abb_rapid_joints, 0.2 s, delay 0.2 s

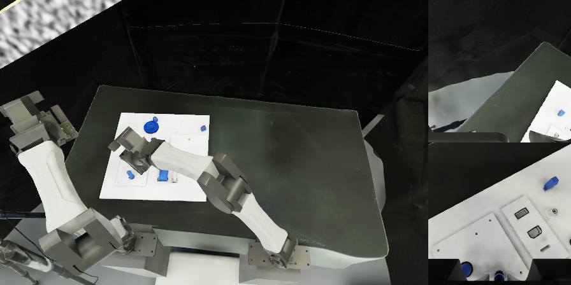R joints 62 137 112 -29 0 0, 265 252 33, 27 52 -81, 88 -47 -1, 24. L joints 40 69 69 -43 0 -1, 241 456 234, 56 48 -68, 66 -75 1, 72. Camera -118 -25 899, 51 2 -86, 7 -100 3
T_ROB_R: MoveAbsJ [61.9,136.8,111.8,-29.1,-0.1,0.3], vmax, fine, tool0;
T_ROB_R: g_MoveTo 24.1;
T_ROB_L: MoveAbsJ [40.5,68.8,69.3,-43.4,-0.4,-0.8], vmax, fine, tool0;
T_ROB_L: g_MoveTo 72.4;

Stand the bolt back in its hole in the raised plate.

T_ROB_R: MoveAbsJ [61.8,136.6,112.2,-28.9,-0.3,0.4], vmax, fine, tool0;
T_ROB_R: g_MoveTo 26.0;
T_ROB_L: g_MoveTo 74.0;
